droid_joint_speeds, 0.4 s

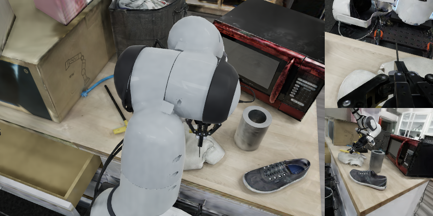R joints -1 16 -1 -118 -8 85 -16, 356 -53 100, -75 -12 -65, -23 97 9, 2. Camera -151 -93 854, 62 22 -76, 33 -94 -1

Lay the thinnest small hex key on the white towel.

[-0.04, 0.09, 0.03, 0.01, -0.02, 0.04, 0.00, 0.99]
